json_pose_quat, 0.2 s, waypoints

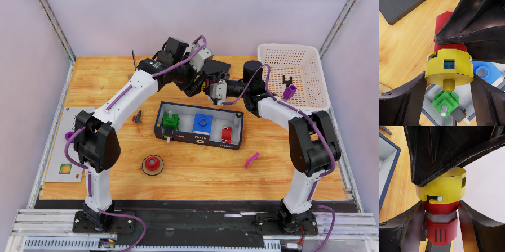R 447 -29 205, 25 95 -18, 62 -1 79, 44. L 433 6 221, 46 -59 -66, -81 -58 -5, 58. Camera -171 17 974, 50 1 -87, 1 -100 0
{"right": {"position": [0.447, -0.029, 0.205], "rotation": [0.123, -0.335, -0.692, -0.628], "gripper": 0.044}, "left": {"position": [0.433, 0.006, 0.221], "rotation": [0.170, 0.806, -0.426, 0.375], "gripper": 0.058}}

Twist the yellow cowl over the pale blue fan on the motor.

{"right": {"position": [0.448, -0.030, 0.202], "rotation": [0.125, -0.341, -0.692, -0.625], "gripper": 0.000}, "left": {"position": [0.435, 0.006, 0.222], "rotation": [0.171, 0.806, -0.421, 0.379], "gripper": 0.074}}
